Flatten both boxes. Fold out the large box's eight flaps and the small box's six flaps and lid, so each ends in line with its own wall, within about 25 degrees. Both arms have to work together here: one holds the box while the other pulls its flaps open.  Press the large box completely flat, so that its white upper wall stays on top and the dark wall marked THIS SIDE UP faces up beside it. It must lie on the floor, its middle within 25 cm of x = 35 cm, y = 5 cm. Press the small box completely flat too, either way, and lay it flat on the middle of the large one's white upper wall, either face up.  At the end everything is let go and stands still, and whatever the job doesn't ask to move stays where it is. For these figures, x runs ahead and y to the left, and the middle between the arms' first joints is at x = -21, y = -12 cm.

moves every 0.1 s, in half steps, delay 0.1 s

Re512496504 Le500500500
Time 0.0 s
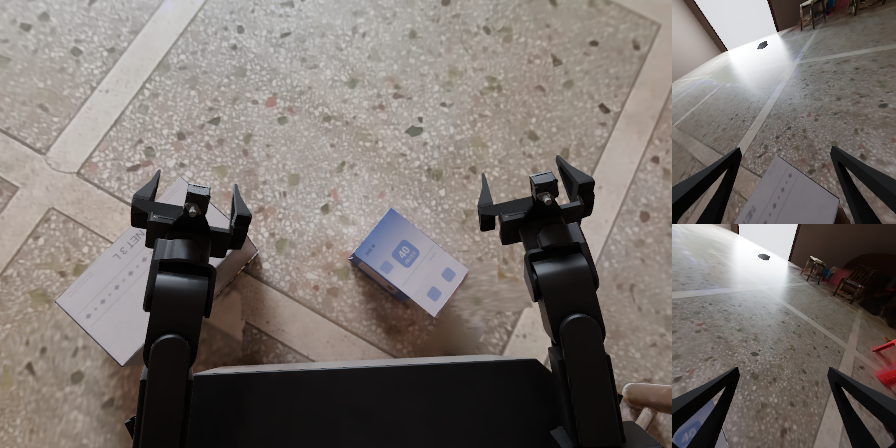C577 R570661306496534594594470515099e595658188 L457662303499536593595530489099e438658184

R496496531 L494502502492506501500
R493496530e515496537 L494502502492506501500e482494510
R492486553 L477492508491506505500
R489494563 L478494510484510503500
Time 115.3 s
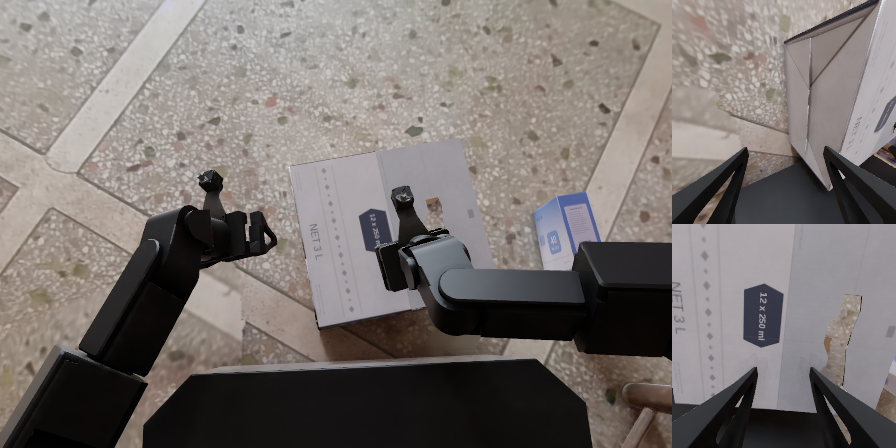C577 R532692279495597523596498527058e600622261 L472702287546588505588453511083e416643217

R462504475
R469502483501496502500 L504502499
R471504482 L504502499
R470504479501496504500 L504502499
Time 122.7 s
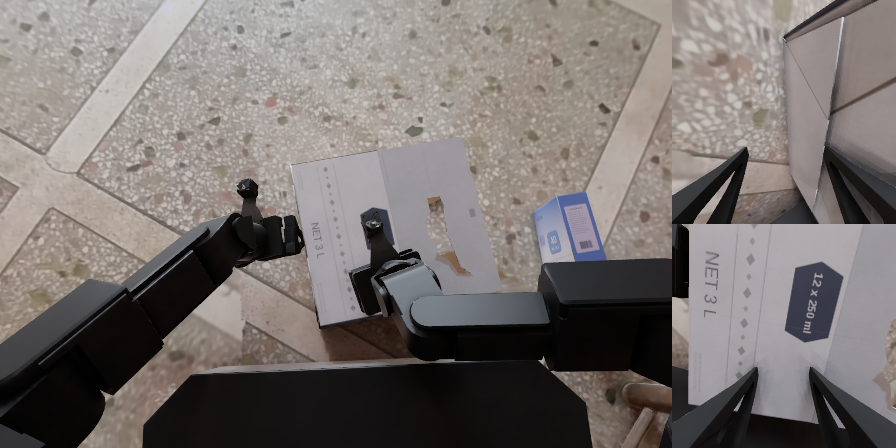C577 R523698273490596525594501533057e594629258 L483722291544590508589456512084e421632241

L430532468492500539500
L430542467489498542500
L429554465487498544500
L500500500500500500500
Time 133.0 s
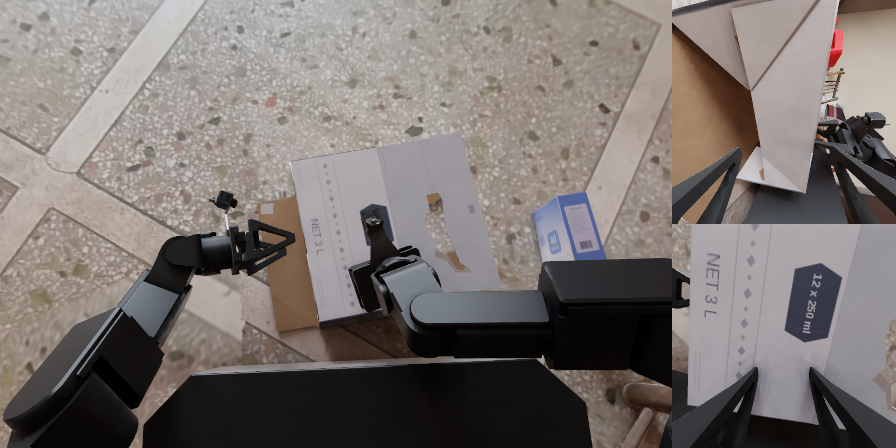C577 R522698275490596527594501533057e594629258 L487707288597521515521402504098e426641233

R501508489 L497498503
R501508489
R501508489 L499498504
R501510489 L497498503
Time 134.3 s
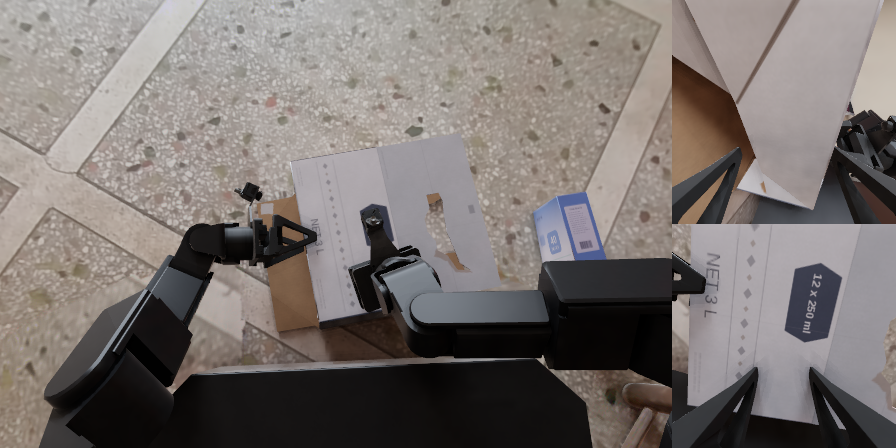C577 R522698275490596527594501533057e594629258 L496709291597523507523403500098e435643238

R501508489 L526510496
R501510489e499506496 L522508490e516506499
R501508489e499506496 L520506491e513504502
R501510489 L527508491
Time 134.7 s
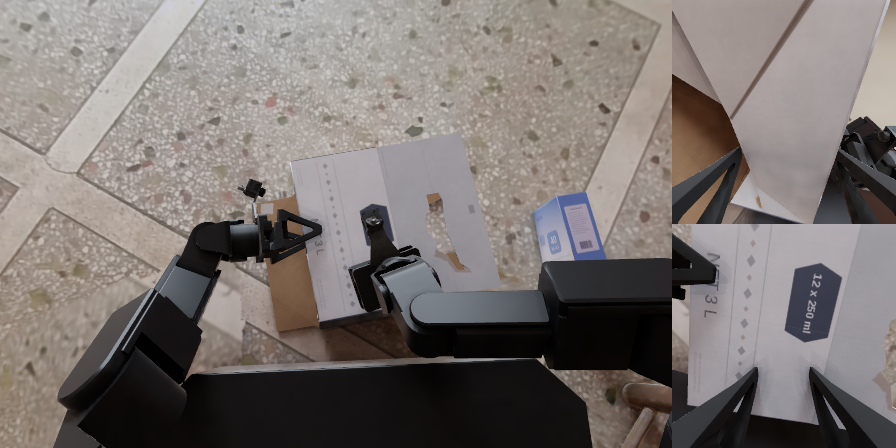C577 R522698275490596527594501533057e594629258 L498709292597521510521402501098e438644238

R501510489 L534508493
R501508489e497506497 L534504495e522502508
R501508489 L534500495
R501510489e499506496 L525500498e514498510
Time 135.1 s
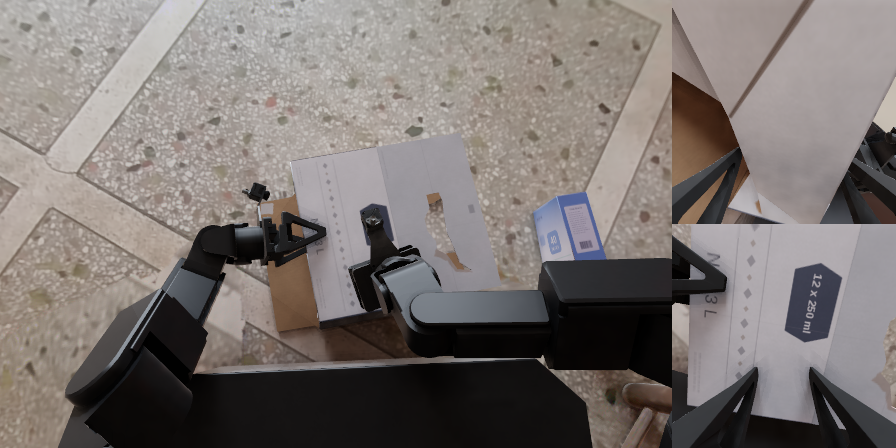C577 R522698275490596527594501533057e594629258 L500710292597522510521402502098e440644239

R501510489 L527498499
R501508489e499506496 L525500498e516498511
R501508489 L527500499
R501510489 L533502497
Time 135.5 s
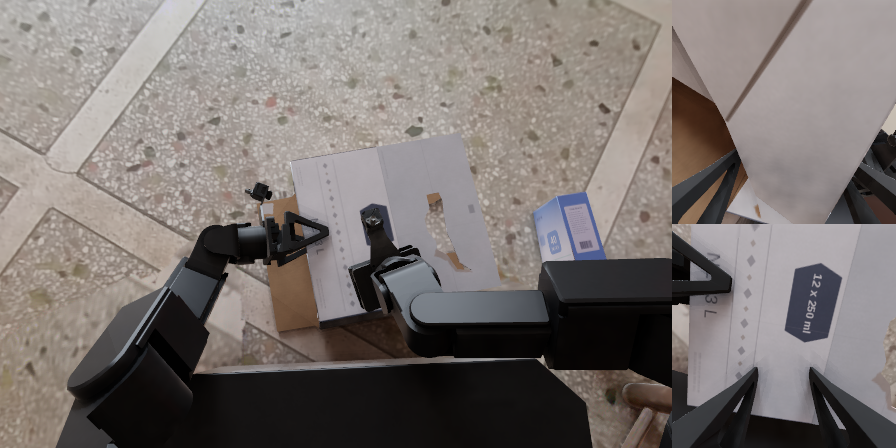C577 R522698275490596527594501533057e594629258 L501710292597522510521402502098e441644240

R500510487 L534500499
R501510489 L529500499
R500510487 L522500497
R500510487 L518500498
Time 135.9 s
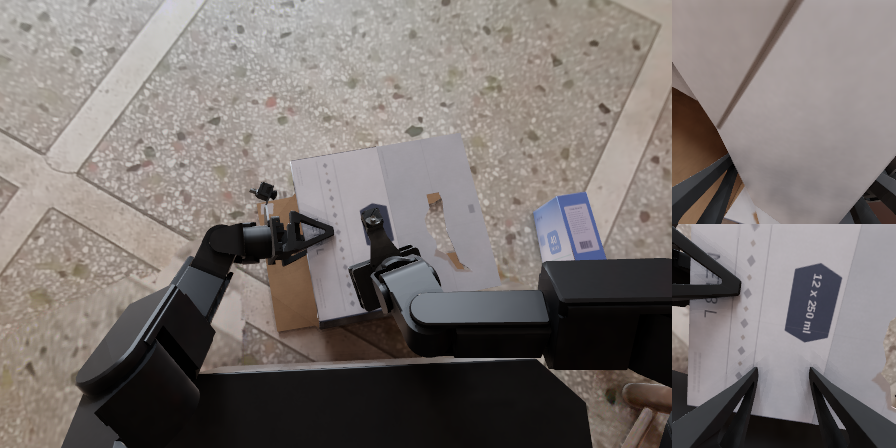C577 R522698275490596527594500533057e594629258 L503711292597521510521402502098e443644241

R500510487 L518498496
R500510487 L518498496
R500510487 L518498496
R500510487 L513500496
R500508487 L513500496
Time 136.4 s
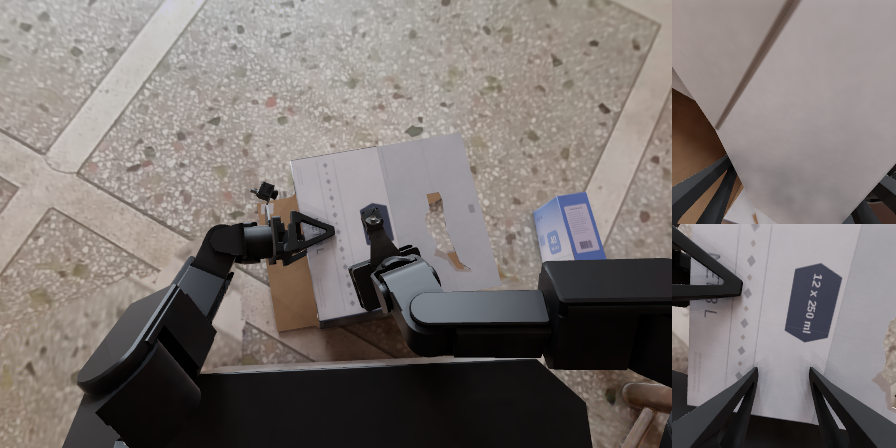C577 R522698275490596527594500533057e594629258 L504711292597521510521402502099e443644241

R500508487
R500508487 L496502499
R500510487 L496502499
R500510487
R500510487
R500510487 L500494500
R500508487 L500488500
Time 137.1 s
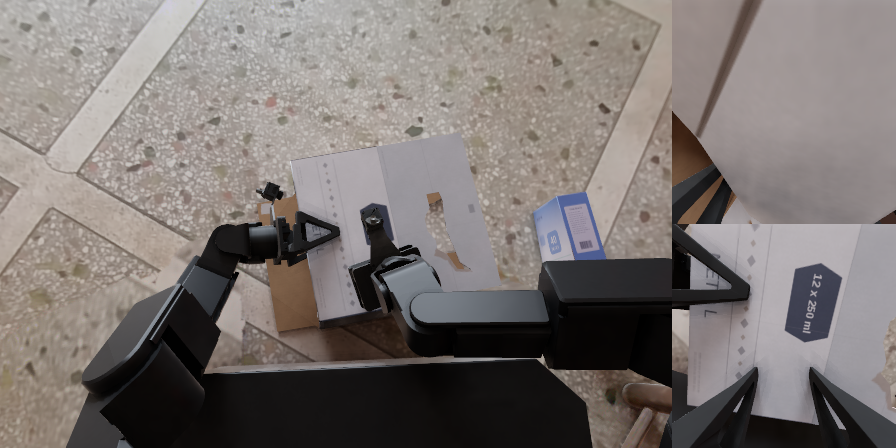C577 R522698275490596527594500533057e594629258 L505711292597521510521402503099e444644241

R500508487 L499480498
R500508487 L490484495
R500510487 L488490496e476510472
R500510487 L495490497e489510479
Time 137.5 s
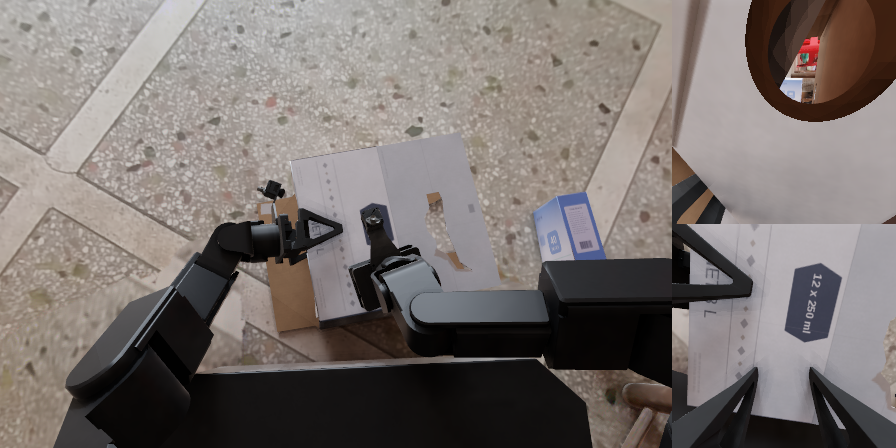C577 R522698275490596527594500533057e594629258 L506709291597523508523403502100e440644240

R500510487 L489488510499490492500
R499510485 L487494498
R500510487 L477492499
R499510485 L469492496
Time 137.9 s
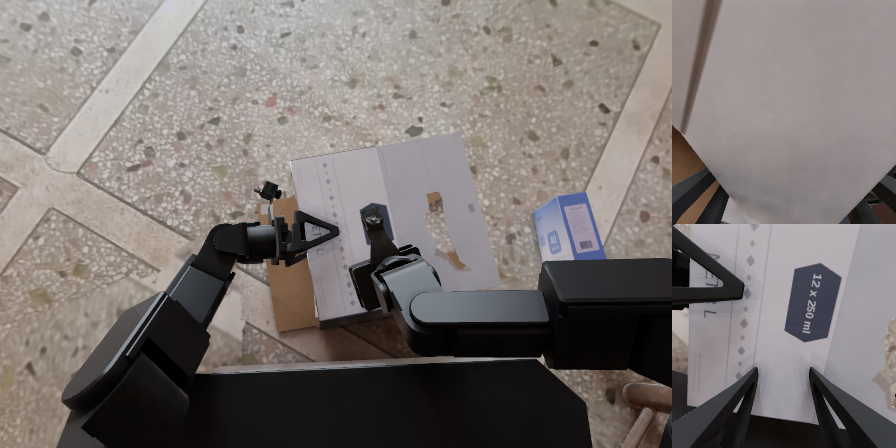C577 R522698275490596527594500533057e594629258 L504709291597522509522402503100e438645237

R500510487 L459490497
R499510485 L455488498e468506467
R500510487 L449480500502498506500e450502458
R499510485 L447468505500492506500
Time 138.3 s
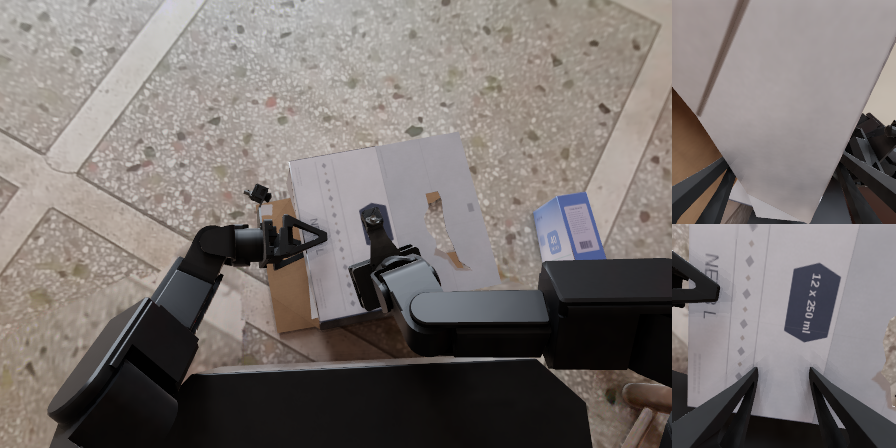C577 R522698275490596527594500533057e594629258 L499708289597523508523403503100e433644234

R500510487 L438448498504500518500
R500510487 L441430499504502524500
R499510485 L463410496506506523500
R499510485 L482408491506506523500
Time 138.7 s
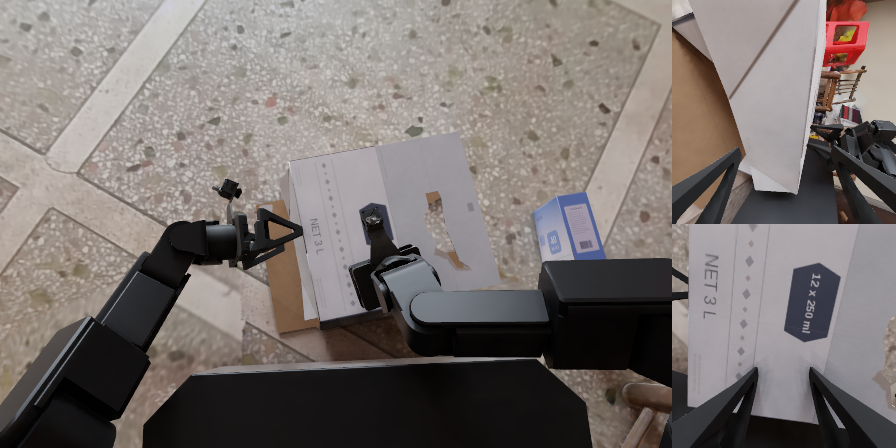C577 R522698276490596527594500533057e594629258 L487701290592538511538408508100e417639227

R499510485 L511406490503508522500
R500508487 L525406494503510522500
R500508487 L544412498508516516474
R500508487 L554426492508522510474
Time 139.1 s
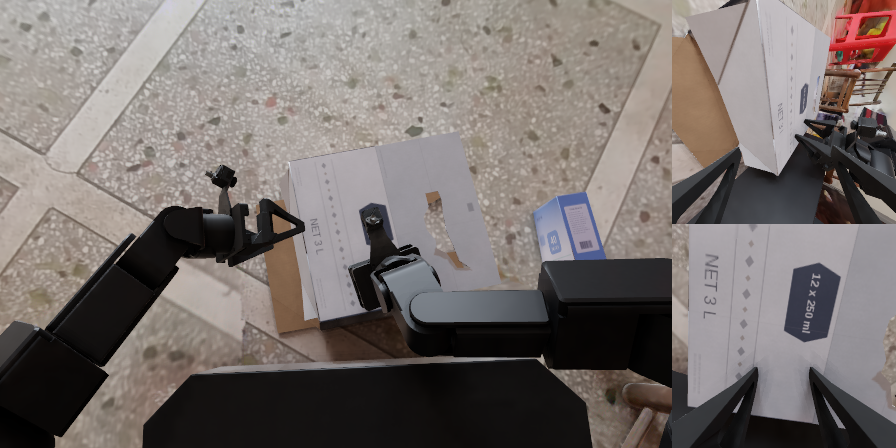C577 R522698276490596527594500533057e594629258 L488687289583555507554416508094e407631226

R500508487 L555460494504514505477
R500508487 L558480504503506501492
R500508487 L545492502
R500508487 L526490502
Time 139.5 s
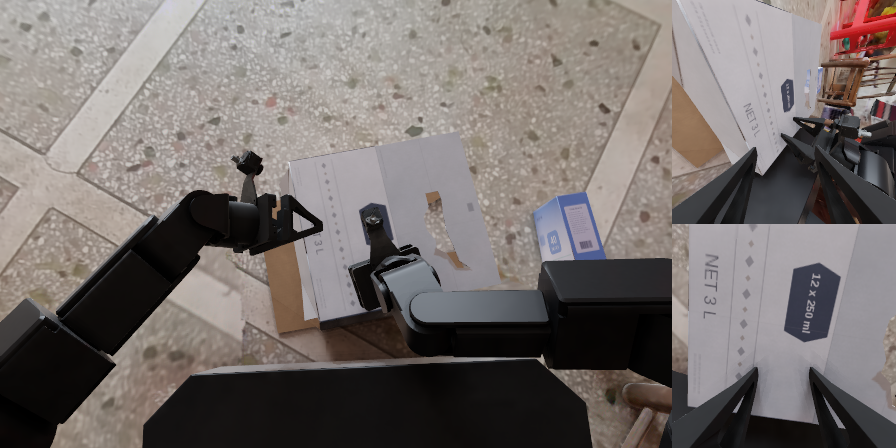C577 R522698276490596527594500533057e594629258 L499680288581558501558419502064e408629231

R500508487 L472492499502500499506
R500508487 L437490496500498500506
R500508487 L413494491
R500508487 L404498492499496503507
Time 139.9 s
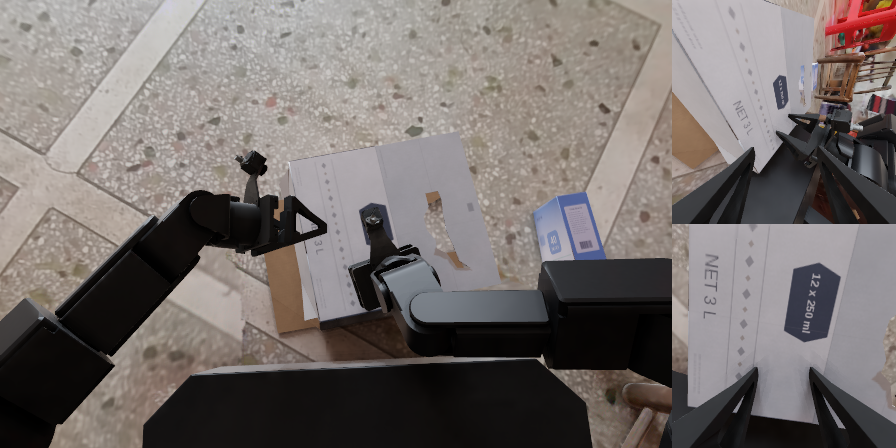C577 R522698276490596527594500533057e594629258 L492679287582558501558418501069e406628229

R500508487 L416494488500498500507
R500508487 L430494492
R500508487 L438502491504498501505
R500508487 L449504492510502499505
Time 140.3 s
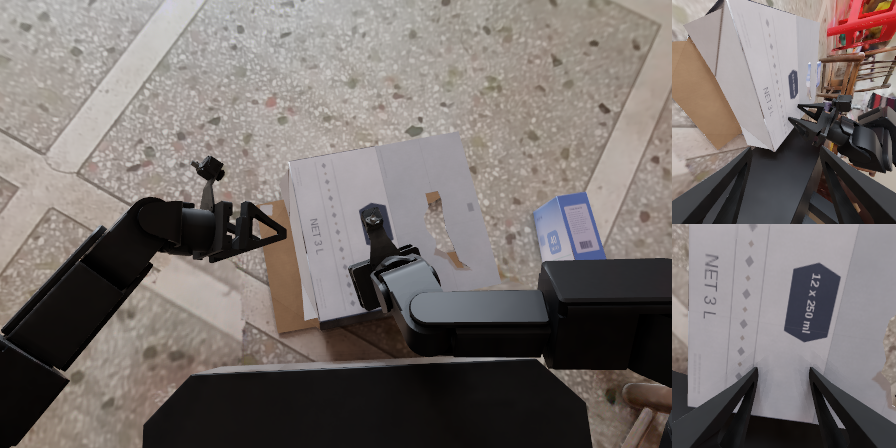C577 R522698276490596527594500533057e594629258 L481677285582557501557418499076e399623224

R500508487 L458516489518508496505
R500508487 L460526488526512496500
R500508487 L470540487524512496500
R500508487 L478544486524510496500
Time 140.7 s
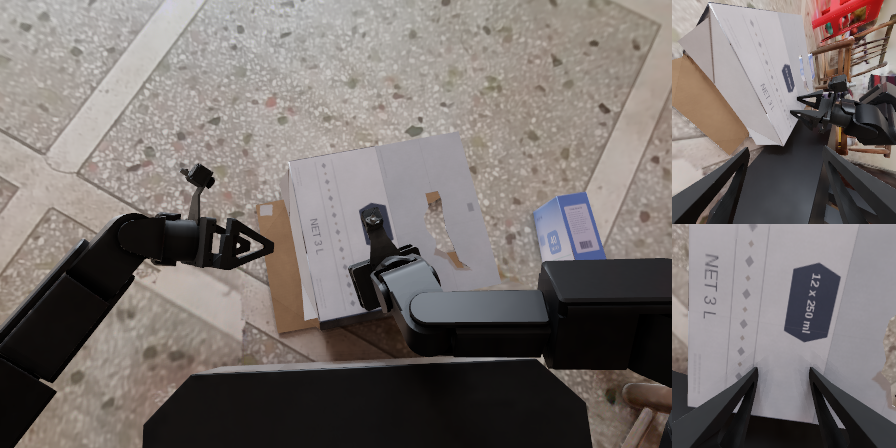C577 R522698276490596527594500533057e594629258 L477680281586551501550417475081e398624221

R500508487 L492542490525512494500
R500508487 L509540489526514489500
R500508487 L516538492526514489505
R500508487 L509540490525512492505
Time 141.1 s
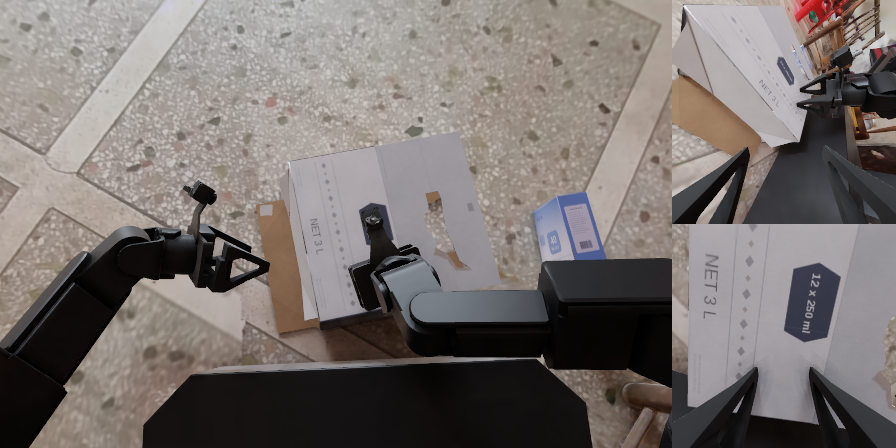C577 R522698276490596527594500533057e594629258 L478686278589546500540423451083e401628220

R500508487 L504538492527510491505
R500508487 L504538494527512491500
R500508487 L506538494525512492500
R500508487 L509534497524510490500
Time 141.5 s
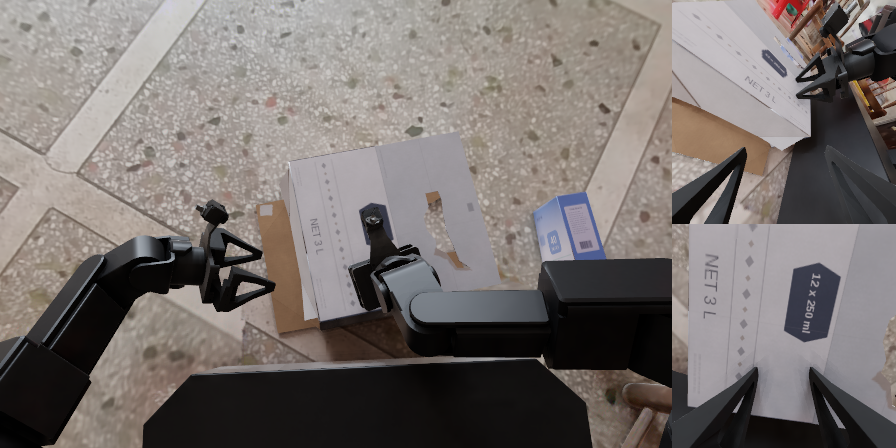C577 R522698276490596527594500533057e594629258 L480693274591540498527434430087e407634221

R500508487 L508530499526510489500
R500508487 L509530501526510489500
R500508487 L512526504527508487505
R500508487 L515522506527508485505
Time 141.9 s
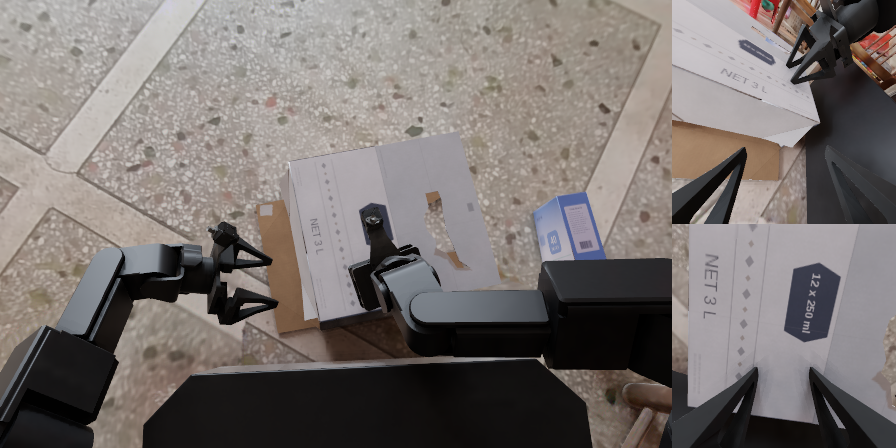C577 R522698276490596527594500533057e594629258 L481700271592538493514449415088e414639223

R500508487 L520512508527506480505e514492535
R500508487 L518512503528512484500e496470552
R500508487 L501528483530526501500
R500508487 L495526485528518497500
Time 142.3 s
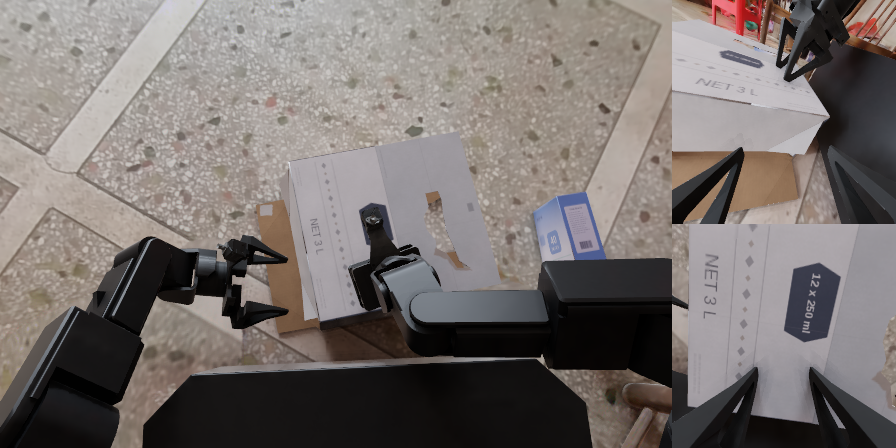C577 R522698276490596527594500533057e594629258 L486705271596528492502467406093e419640229

R500508487 L492518488516512499500
R500508487 L494516489512510498500
R500508487 L496516499520510497500
R500508487 L501518496516510499500
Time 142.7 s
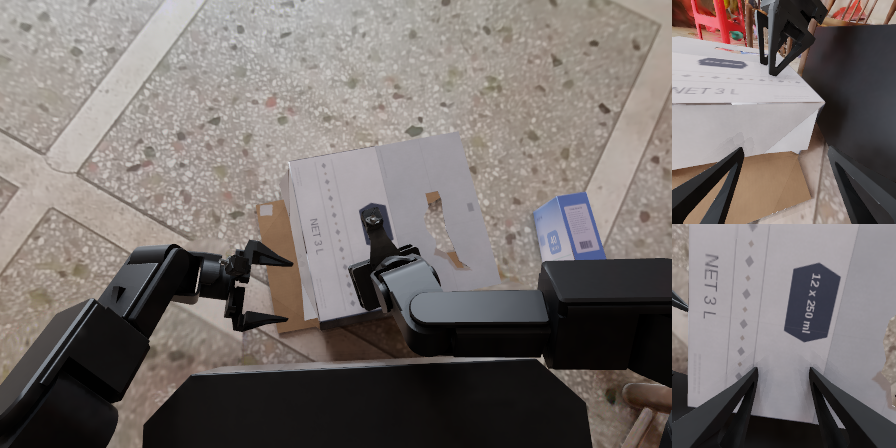C577 R522698276490596527594500533057e594629258 L487708268596525487490485402094e421638233

R500508487 L501512496508506499500
R500508487 L506510498508504497506
R500508487 L509508501511506496506
R500508487 L509512497511508496500
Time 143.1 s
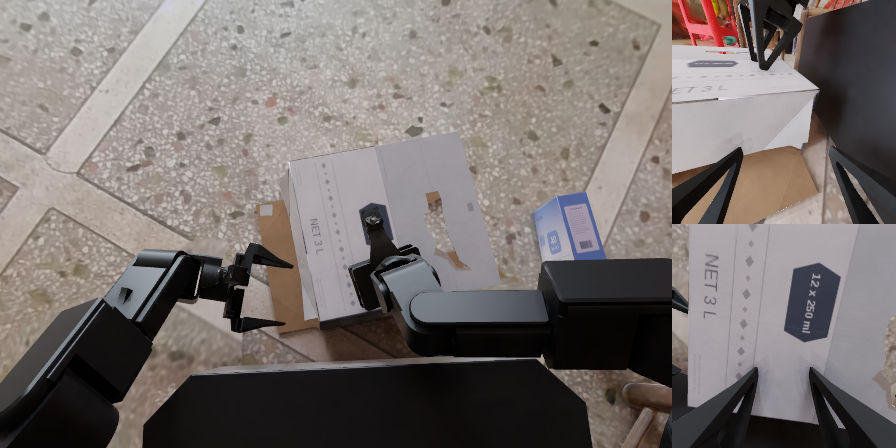C577 R522698276490596527594500533057e594629258 L486711267596525485486491401097e421638234

R500508487 L510512499513508496500
R500508487 L508512499512506498500
R500508487 L506506500
R500508487
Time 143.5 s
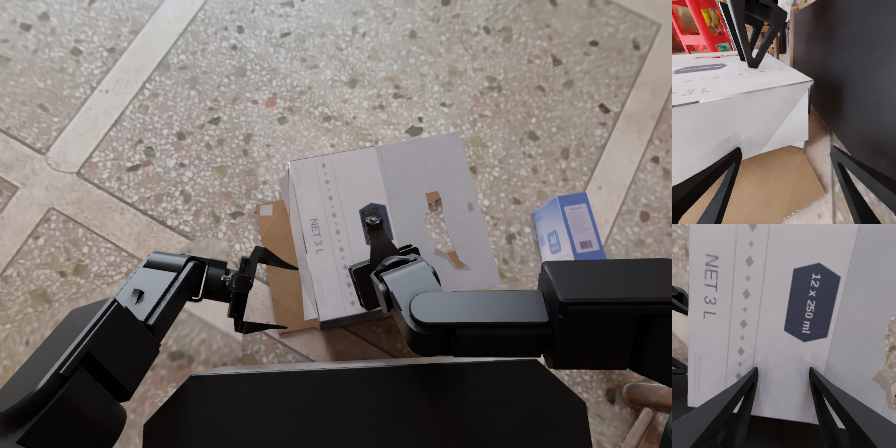C577 R522698276490596527594500533057e594629258 L488713266595524482481500402098e423639235

R500508487
R500508487
R500508487
R500508487
R500508487
R500508487
R500508487
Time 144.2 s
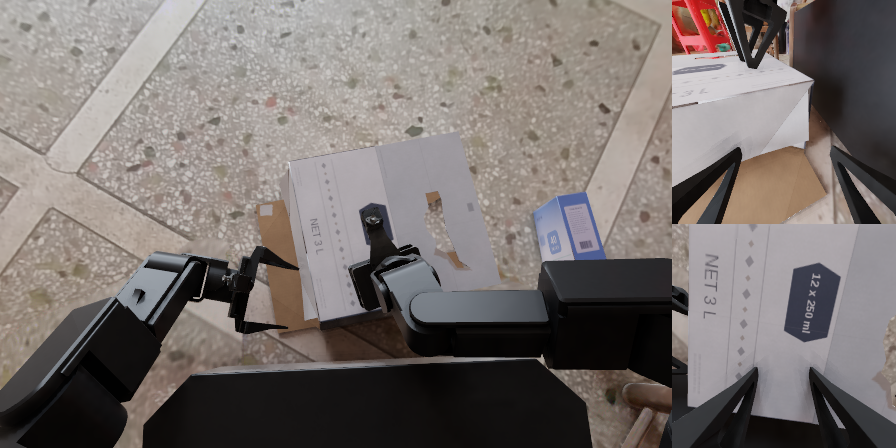C577 R522698276490596527594500533057e594629258 L488713266595524482481500402098e424639235

R500508487
R500508487
R500508487
R500508487
R500508487 L492492509486492503500
R500508487 L484484514470484506500
R500508487 L476478523468480506500
R500508487 L469478527471478508500
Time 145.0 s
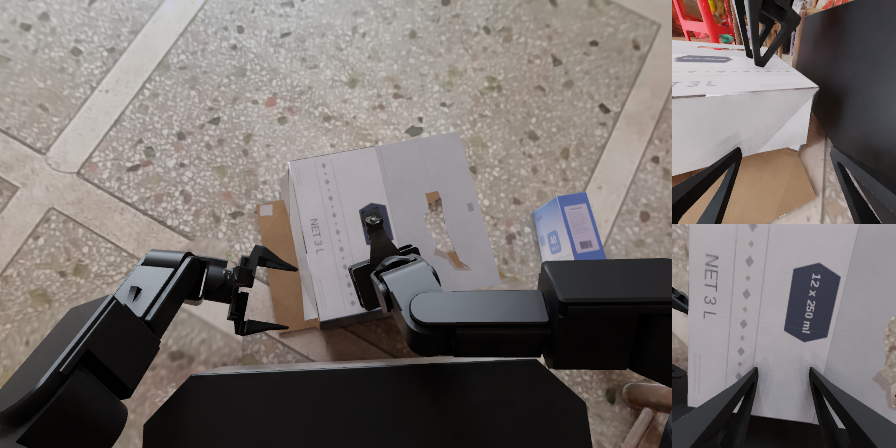C577 R522698276490596527594500533057e594629258 L488711267596524484488482402098e423639235

R500508487 L465478527472478510500
R500508487 L457480523472478510500
R500508487 L453482522470478510500
R500508487 L453486518467476509500e477496480
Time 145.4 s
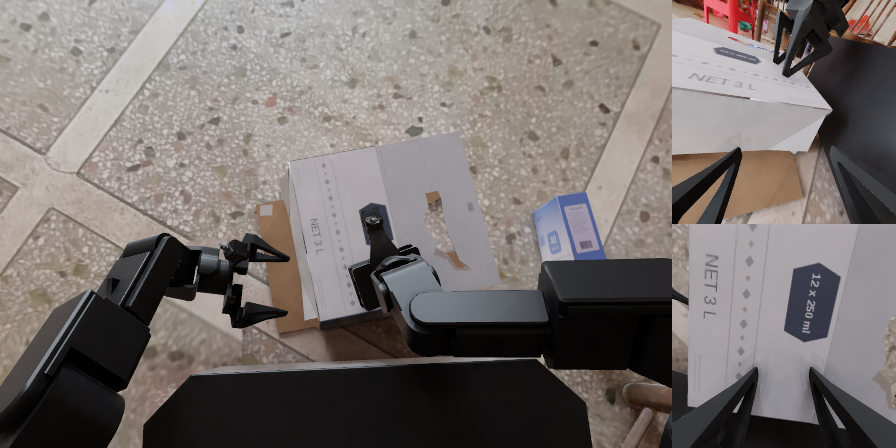C577 R522698276490596527594500533057e594629258 L485706271596527490500463407098e421638234

R500508487 L454488515469474508500e478502472
R500508487 L447496505467480513500
R500508487 L448494509466476511500
R500508487 L454502507466478511500
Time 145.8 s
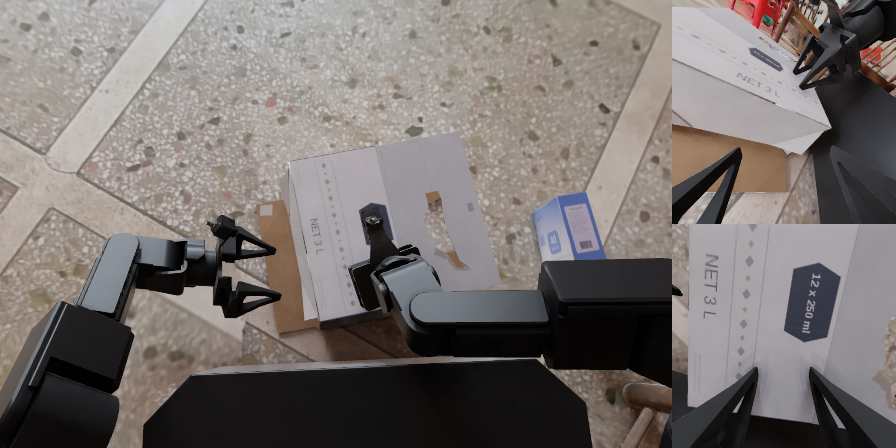C577 R522698276490596527594500533057e594629258 L482701277596529499516443420098e419639229

R500508487 L459514491465486516500
R500508487 L468510492467488513500
R500508487 L480502492468490506500e471476501
R500508487 L492502501467488503500
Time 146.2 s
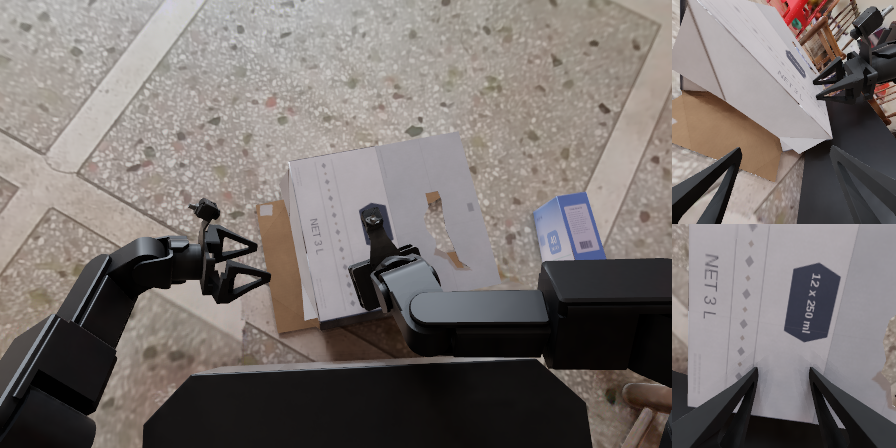C577 R522698276490596527594500533057e594629258 L476701281593535505532426441098e415637228

R500508487 L492508503468490504500
R500508487 L494502515471486501500
R500508487 L499506515470484498500
R500508487 L505510515470484498500
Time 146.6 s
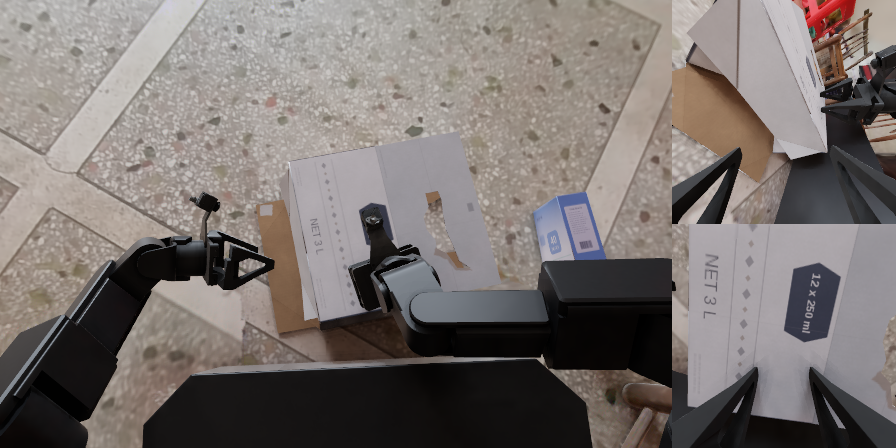C577 R522698276490596527594500533057e594629258 L477703283593537507537414466098e414636229

R500508487 L513516519468484498500
R500508487 L528514520469486496500
R500508487 L537512521471486495500
R500508487 L534510518469484496500
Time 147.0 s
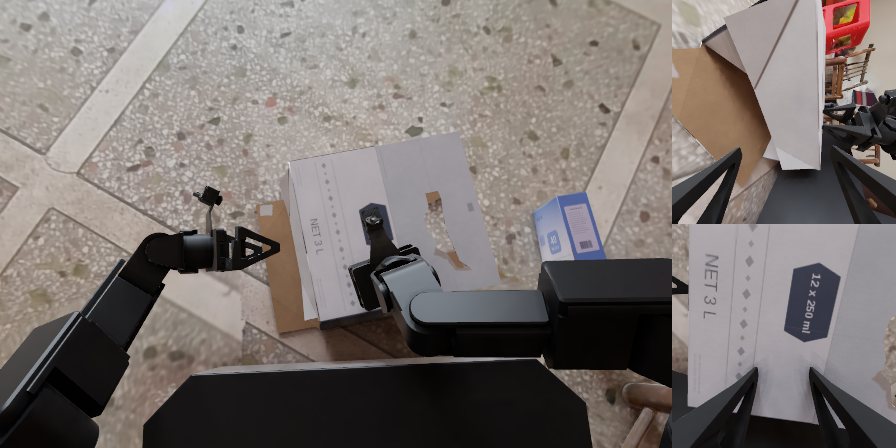C577 R522698276490596527594500533057e594629258 L480707287592538509538408492098e418638230

R500508487 L538506513485492480500
R500508487 L549496509503500465500
R500508487 L557518513499494479500e583542508
R500508487 L547522509496494495500e554530497
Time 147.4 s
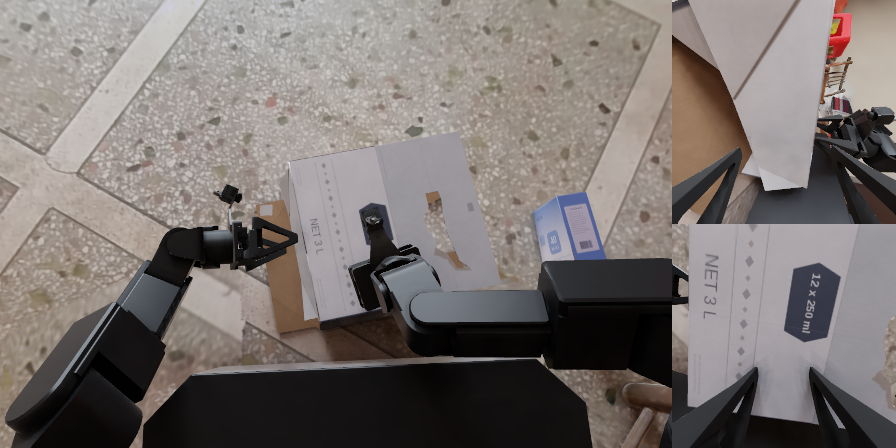C577 R522698276490596527594500533057e594629258 L492708289597524507524403501098e428642233

R500508487 L514506510499492496500
R500508487 L509512501
R500508487e499506496 L504510499e506504498
R500508487 L518506498
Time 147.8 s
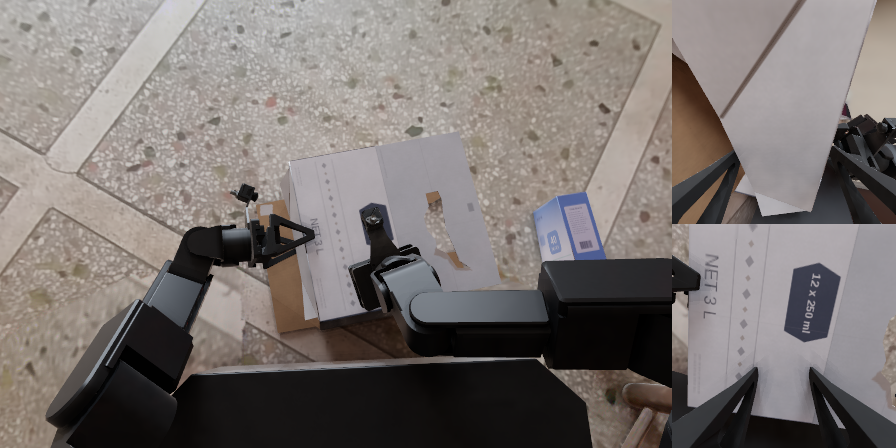C577 R522698276490596527594500533057e594629258 L495709290597523509523403502098e434645234

R500508487e499506496 L513502500e505500503
R499508485 L513504500
R500508487e499506496 L506504500e503496508
R500508487 L511502503
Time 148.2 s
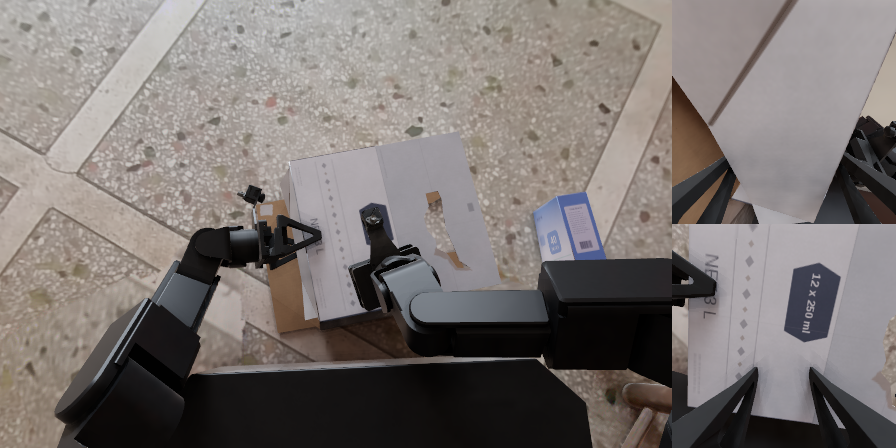C577 R522698276490596527594500533057e594629258 L498710290597523510522403502098e436646235

R500508487 L509492501
R500508487 L507484502
R500508487 L503476497
R500508487 L491480492e468506468
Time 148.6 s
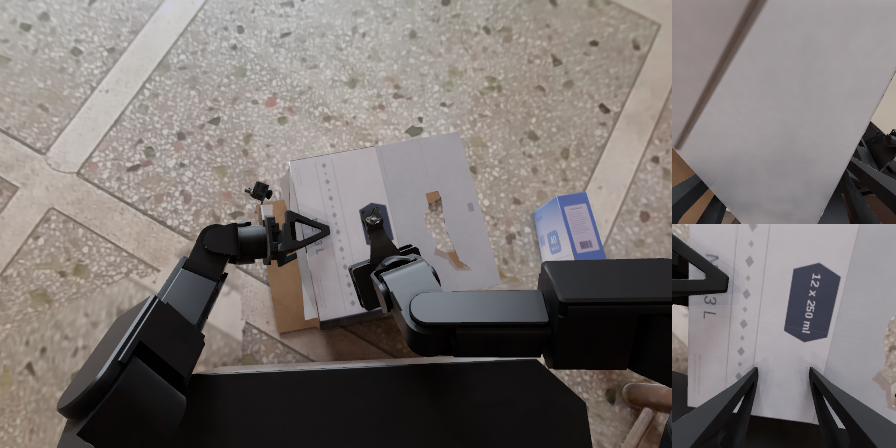C577 R522698276490596527594500533057e594629258 L501708292597523511523403504100e436645235

R499508485 L489484493e476506472
R500508487 L494482502503496495500
R500510487 L496486501
R500508487 L496486501
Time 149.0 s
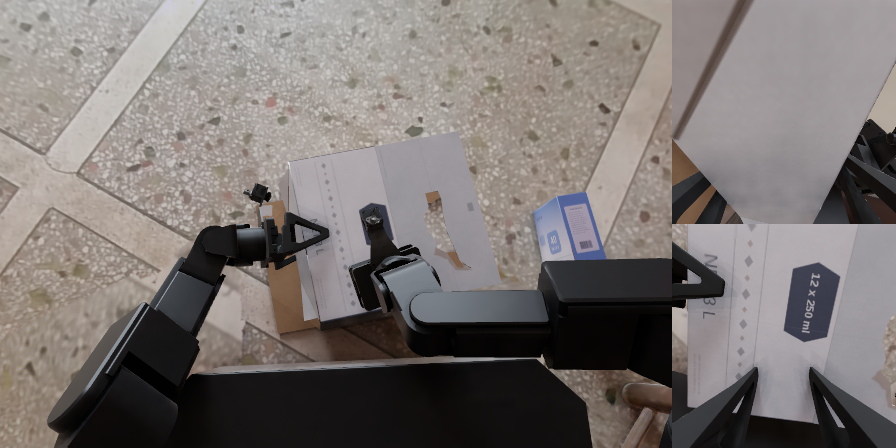C577 R522698275490596527594500533057e594629258 L500708290596525510524403505100e434646232

R500508487 L496486501
R500510487 L498486501
R500510487 L499488503
R500508487 L503490503
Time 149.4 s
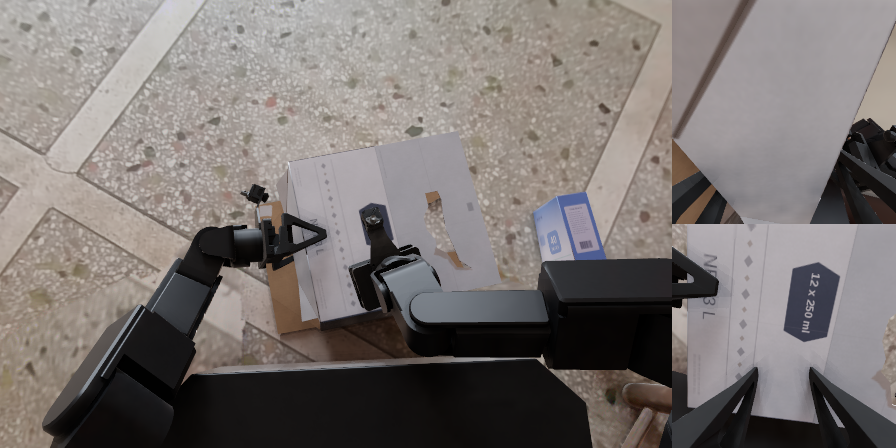C577 R522698275490596527594500533057e594629258 L499708290596525510524403504100e433646231

R500508487 L503492503
R500508487 L503492503
R500508487 L503492503
R500508487 L503494503
R500510487 L505494503
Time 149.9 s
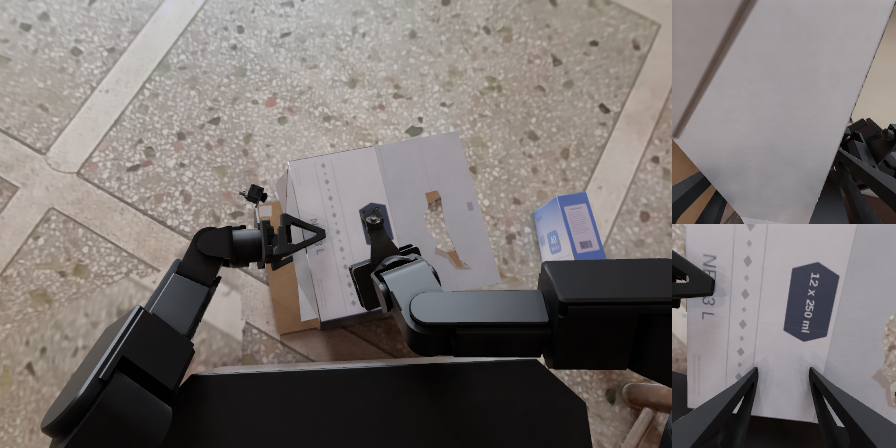C577 R523698276490596527595500533057e594629258 L499708290596524511524403504101e433646231

R500510487 L505496503
R500510487 L505496503
R500510487 L505496503
R500510487 L505496503
R500510487 L505496503
R500510487 L504498501
R499510485 L504498501
R500510487 L505496503
R499510485 L504498501
R500510487 L503498501
R499510485 L503498501
R500510487
R499510485
R500510487 L498492501
R499510485 L494486500
R499510485 L482482497
R500514481 L475482494
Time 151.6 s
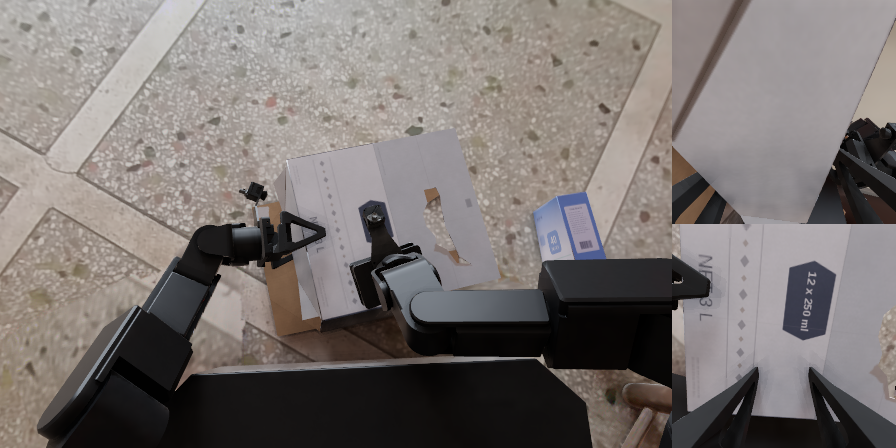C577 R523697277491596528595500532056e594629258 L499706290597524510524403504101e431646231

R499516479 L466484494501500502500
R501516478495498497500 L465484495499498504500
R501516477493498498500 L468484498500498506500e468496475
R500518475493496498500 L465478495500498513500
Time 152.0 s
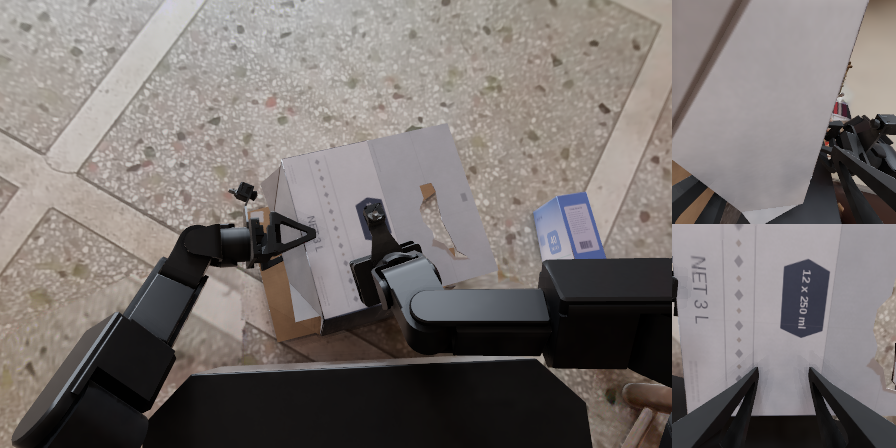C577 R523697277491595529595500531056e594629258 L493703289596527509526404504101e424644227

R498518475493496498500 L462472494498498520500
R497518473493496498500 L471480489501502515500
R497514473494496500500 L486496490502502506500
R495508479 L484528484494498506500
